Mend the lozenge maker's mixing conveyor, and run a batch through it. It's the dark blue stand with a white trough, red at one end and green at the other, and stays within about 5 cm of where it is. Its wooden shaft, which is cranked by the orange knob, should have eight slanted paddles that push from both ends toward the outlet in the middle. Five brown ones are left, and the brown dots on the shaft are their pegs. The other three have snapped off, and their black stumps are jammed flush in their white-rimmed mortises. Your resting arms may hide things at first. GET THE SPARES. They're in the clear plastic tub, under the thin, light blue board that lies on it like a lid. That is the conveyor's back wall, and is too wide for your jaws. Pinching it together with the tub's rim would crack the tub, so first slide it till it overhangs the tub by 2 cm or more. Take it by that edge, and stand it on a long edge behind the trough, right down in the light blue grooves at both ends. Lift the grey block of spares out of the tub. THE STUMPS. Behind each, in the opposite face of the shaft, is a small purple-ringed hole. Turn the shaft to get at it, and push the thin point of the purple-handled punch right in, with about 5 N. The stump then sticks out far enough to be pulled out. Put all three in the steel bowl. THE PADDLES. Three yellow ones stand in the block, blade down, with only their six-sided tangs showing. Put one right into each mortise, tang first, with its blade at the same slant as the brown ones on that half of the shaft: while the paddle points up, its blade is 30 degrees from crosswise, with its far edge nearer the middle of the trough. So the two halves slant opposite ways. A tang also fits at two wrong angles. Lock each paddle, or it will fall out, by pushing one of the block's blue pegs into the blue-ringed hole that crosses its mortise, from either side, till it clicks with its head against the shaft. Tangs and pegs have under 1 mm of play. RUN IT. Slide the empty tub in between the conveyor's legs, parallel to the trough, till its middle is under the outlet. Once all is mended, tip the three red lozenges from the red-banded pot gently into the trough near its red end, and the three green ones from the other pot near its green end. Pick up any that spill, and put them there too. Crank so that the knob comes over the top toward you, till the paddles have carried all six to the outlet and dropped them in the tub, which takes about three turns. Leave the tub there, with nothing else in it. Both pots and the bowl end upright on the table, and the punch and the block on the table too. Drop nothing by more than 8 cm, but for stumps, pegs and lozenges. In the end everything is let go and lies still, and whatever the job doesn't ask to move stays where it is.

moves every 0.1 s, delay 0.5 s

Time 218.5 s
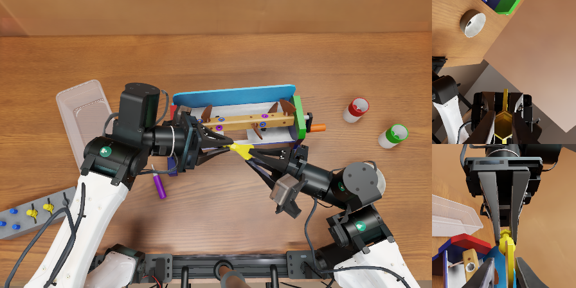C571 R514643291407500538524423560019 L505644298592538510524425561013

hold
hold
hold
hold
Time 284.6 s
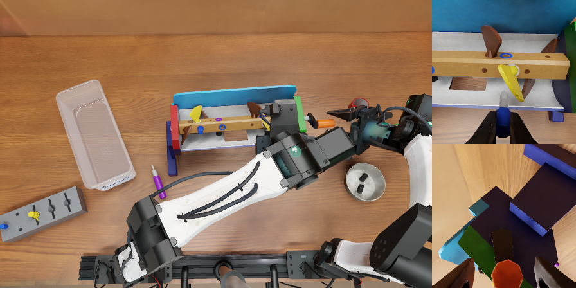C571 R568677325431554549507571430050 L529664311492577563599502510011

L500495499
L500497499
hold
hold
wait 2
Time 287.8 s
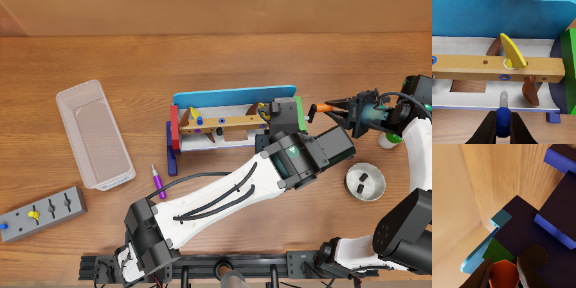C571 R567675336432555548507570429021 L529662311494576564599500510011

R504495513
R503496510
R502497507501500499490
R501499505
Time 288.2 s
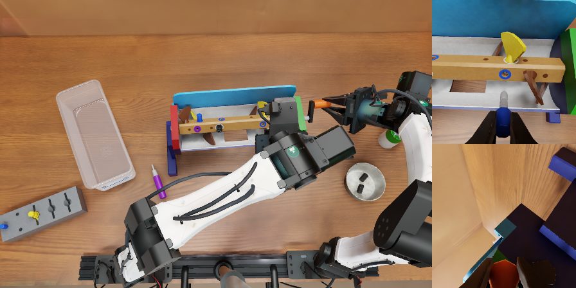C571 R567677338432554548507571430021 L529662311494576564599500510011

R500500503500500500490
R500500503
R501500503
R501500503
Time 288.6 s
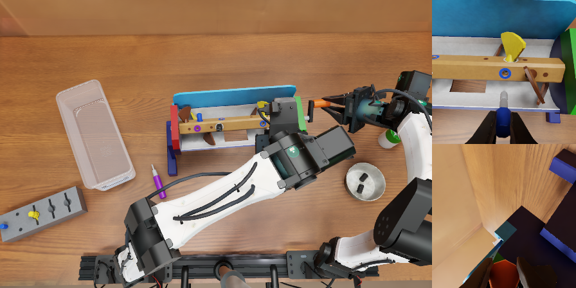C571 R567677339432554548507571430021 L529662311493576564599500510011

R500500503
R500500503
R500500503
R501500503
R501500503
R500500503
R500500503
R500500503
R501500503
R501499502
R501498501
R501498501
R501498501
R501498501
R500498501
R501498501
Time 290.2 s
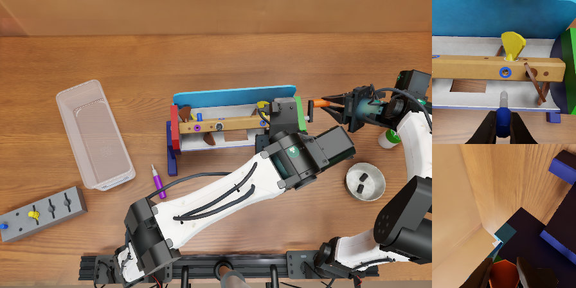C571 R567678339432555548507570429021 L529662311493576564599500510011

R500498501
R500498501
R500498501
R500498501
R500498501
R500498501
R501498501501500500525 L500508507500500499490
R501498501501500500525 L499515512
R500501499500500500515 L496515511
R499508494497501501500 L494513511
R499508494497501501500 L496510511
R499508494497501501500 L496510510
R499508494497501501500 L495509510
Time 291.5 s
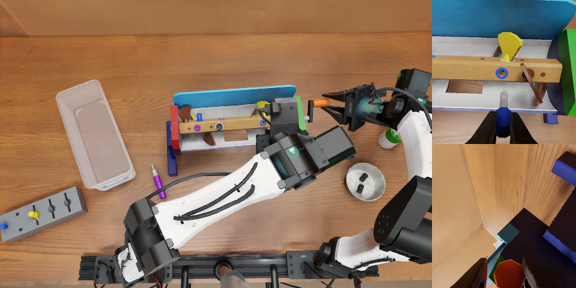C571 R568675341432554550507573432045 L531664312495576565600498510011

R499506495 L496507508
R500502497 L497507508
L497505506
L497504505
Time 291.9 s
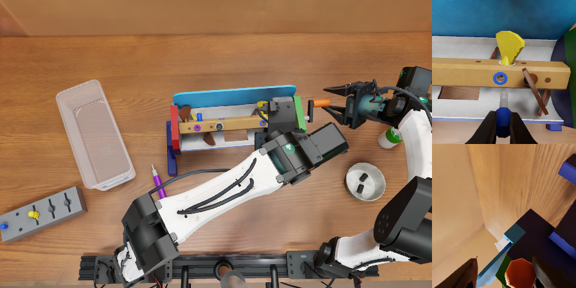C571 R568676341432554550507573432045 L530668315495576565600499510011

L497503504
L497504504
R501498500 L497504504
L497503504
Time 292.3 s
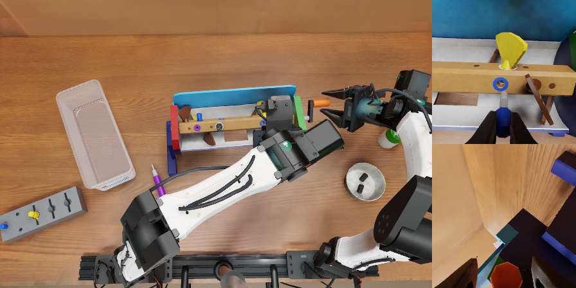C571 R567678340431554549506571430045 L530671317495576565600499510011

L497503504
L498503504
L497503504
L497502504
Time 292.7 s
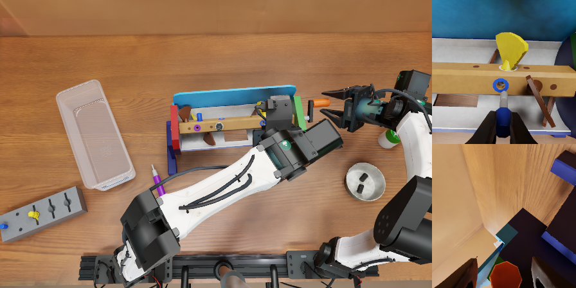C571 R567677340432554549506571430045 L529672317495576564600499509011

L498502503
L499503502
L499503503
L499503502
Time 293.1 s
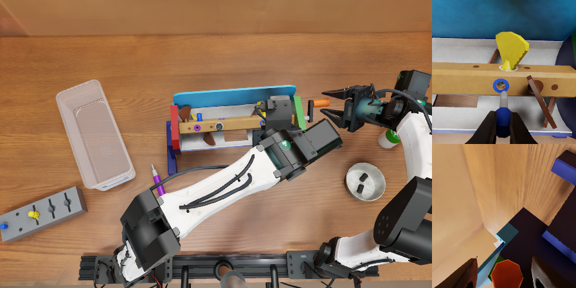C571 R567677340432554549506571430045 L529672317495576564600499509011

L499503502
L500503501
L500503501
L500503501
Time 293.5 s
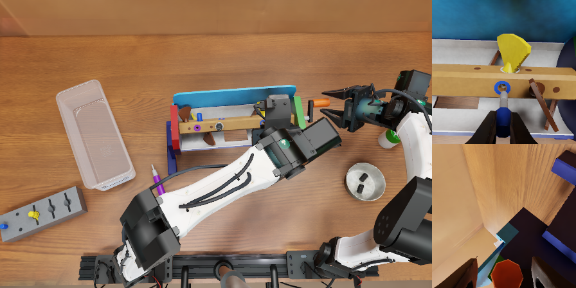C571 R567677340432554549506571430045 L529672318495576564600499510011

L500503501
L500503501
L500503501
L500502500
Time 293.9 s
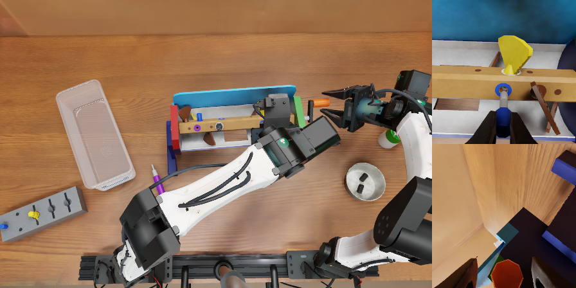C571 R567677340432554549506571430045 L529672318495576564600499510011

hold
hold
hold
hold
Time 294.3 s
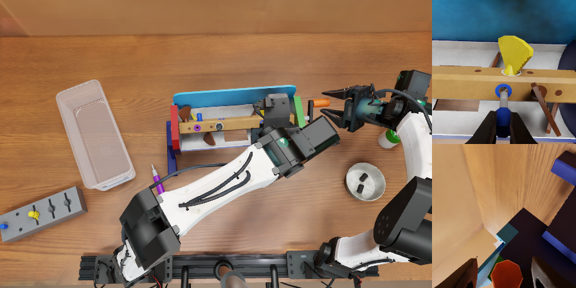C571 R567677340432554549506571430045 L529672319495576564600499510011

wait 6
L501501500
L501502501
hold
hold
hold
L500499501
hold
L500500501
hold
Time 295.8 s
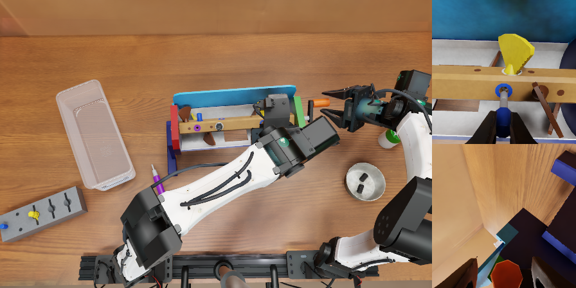C571 R567677340432554549506571430045 L529673319494577564600499510011

L499501501
hold
hold
hold
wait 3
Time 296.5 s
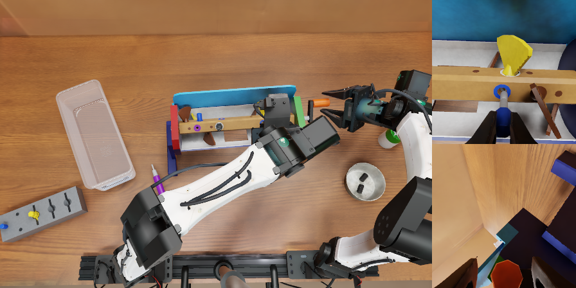C571 R567677340432554549506571430045 L529673319495576564600499510011

hold
hold
hold
L499501501
L498502503
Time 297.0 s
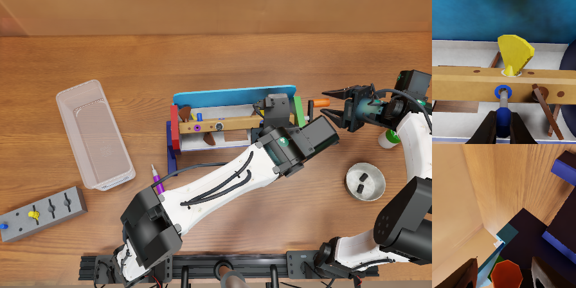C571 R567677340432554549506571430045 L529674319494577564600499510011

L498502502
hold
hold
hold
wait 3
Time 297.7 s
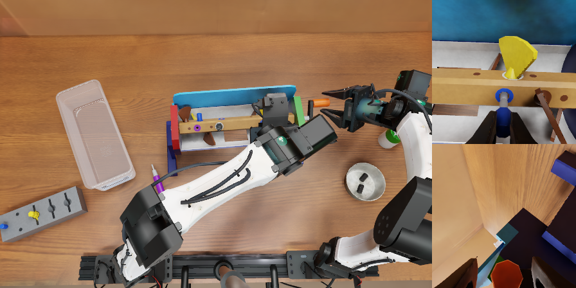C571 R567677340432554549506571430045 L528674320494576564599499510011

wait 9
L499501501
L499503503
L499503503
L499505505
L499507507499499501490
L499506506
L500508507
L499510509
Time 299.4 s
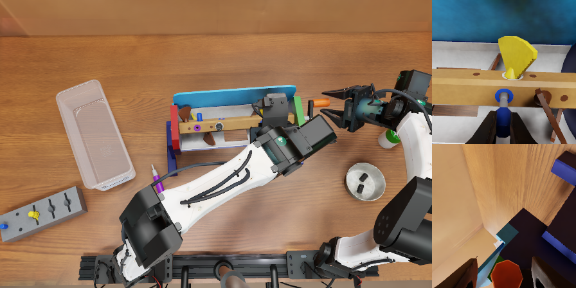C571 R567677340432554549506571430045 L528675320495576564600499510011

L499510509
L499512510
L500513511
L500512511
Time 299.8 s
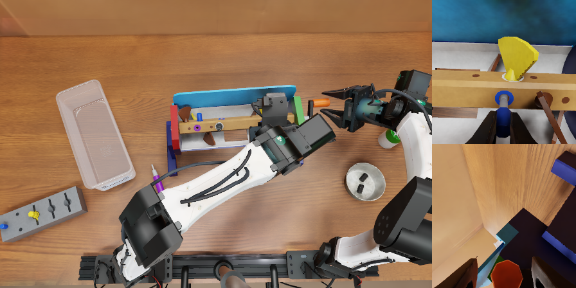C571 R567677340432554549506571430045 L528675321495577564600499510011

L500511509501499503490
L500511509501499503490
L499511508501499503490
L499510508501499503490
